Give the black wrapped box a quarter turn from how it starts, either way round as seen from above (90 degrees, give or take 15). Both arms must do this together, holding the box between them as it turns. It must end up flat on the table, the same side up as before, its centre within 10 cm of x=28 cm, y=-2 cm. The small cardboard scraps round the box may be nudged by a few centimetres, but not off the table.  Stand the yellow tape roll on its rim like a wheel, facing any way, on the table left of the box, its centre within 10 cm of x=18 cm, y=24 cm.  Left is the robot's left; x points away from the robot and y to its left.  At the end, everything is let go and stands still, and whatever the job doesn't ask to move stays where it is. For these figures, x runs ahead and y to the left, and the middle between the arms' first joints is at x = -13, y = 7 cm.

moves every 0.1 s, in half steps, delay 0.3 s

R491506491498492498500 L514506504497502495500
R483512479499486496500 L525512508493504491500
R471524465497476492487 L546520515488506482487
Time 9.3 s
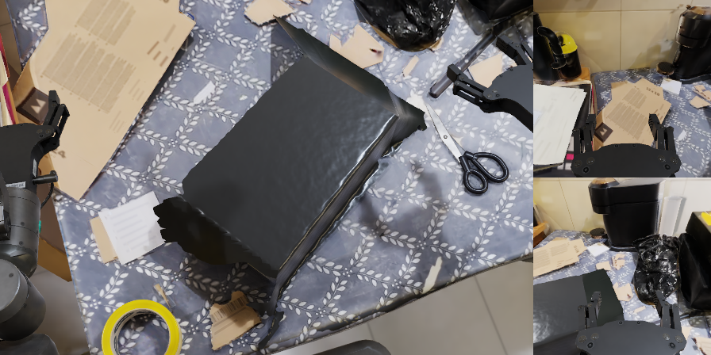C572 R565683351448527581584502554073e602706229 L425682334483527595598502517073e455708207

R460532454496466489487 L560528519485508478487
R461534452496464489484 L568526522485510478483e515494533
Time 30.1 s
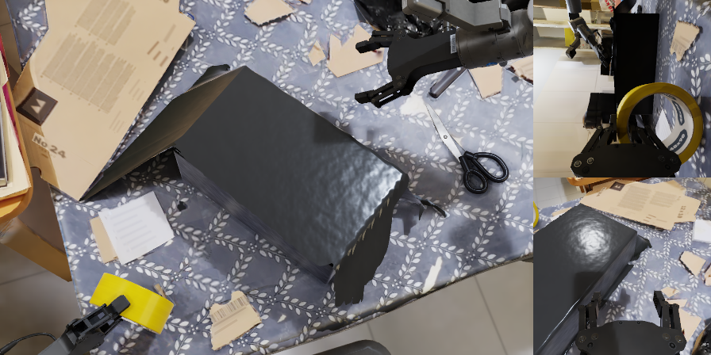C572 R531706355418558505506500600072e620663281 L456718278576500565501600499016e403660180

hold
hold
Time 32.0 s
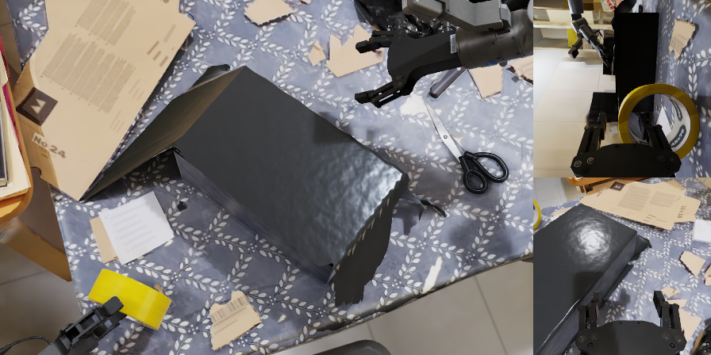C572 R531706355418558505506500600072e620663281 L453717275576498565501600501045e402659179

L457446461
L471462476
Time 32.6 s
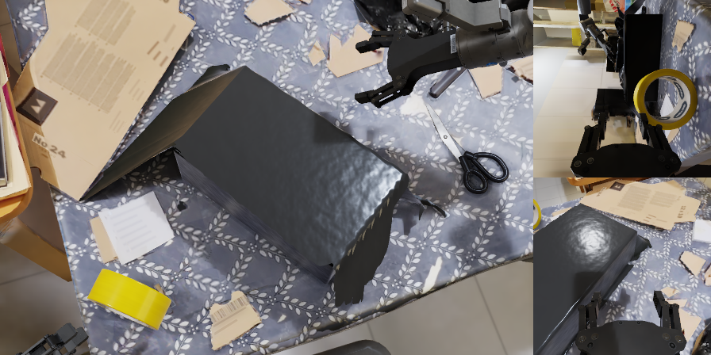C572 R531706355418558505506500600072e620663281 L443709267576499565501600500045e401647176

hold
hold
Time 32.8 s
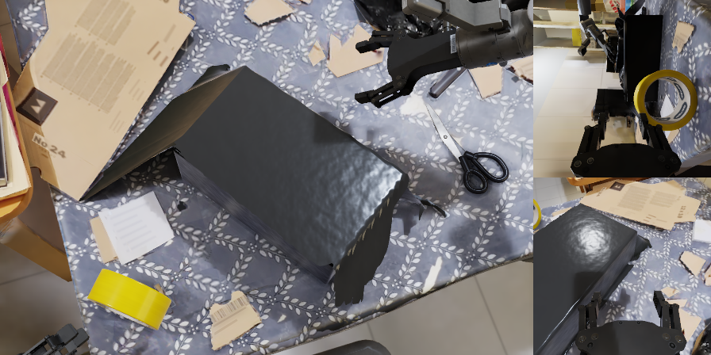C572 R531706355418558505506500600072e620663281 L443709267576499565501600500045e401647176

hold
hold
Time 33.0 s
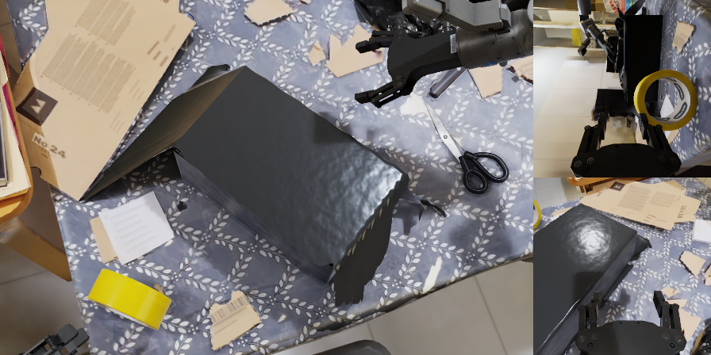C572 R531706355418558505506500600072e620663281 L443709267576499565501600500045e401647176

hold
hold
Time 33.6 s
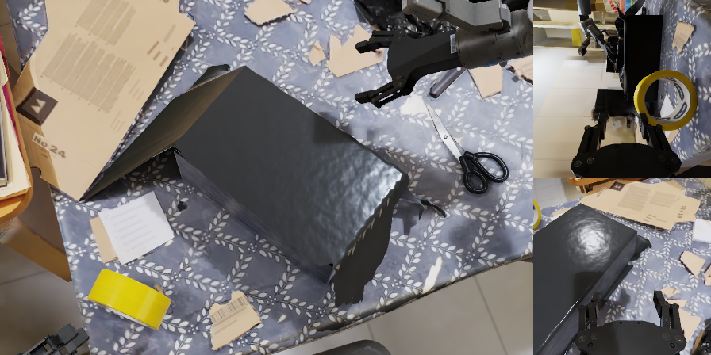C572 R531706355418558505506500600072e620663281 L443709267576499565501600500045e401647176

hold
hold
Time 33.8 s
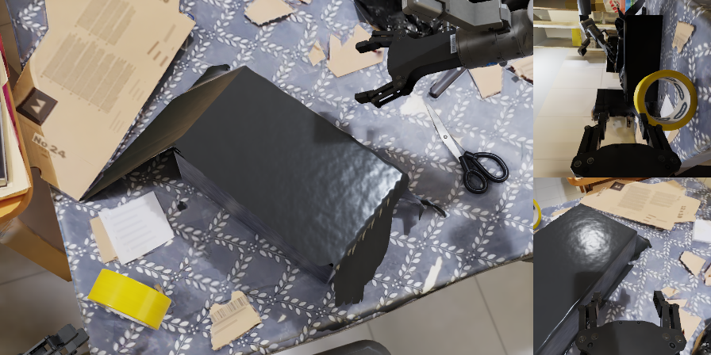C572 R531706355418558505506500600072e620663281 L443709267576499565501600500045e401647176

done
